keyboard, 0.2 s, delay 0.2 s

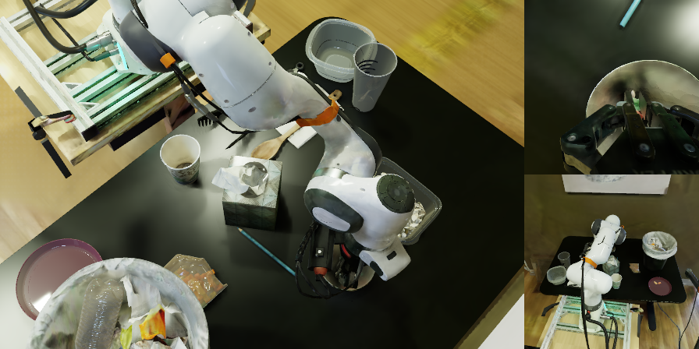R 171 1150 365, -13 99 -6, 14 8 99, 16. Camera 1168, 0 89 46, 100 0 0

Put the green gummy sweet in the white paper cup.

> d14 r29 w1 i1 l4 x16
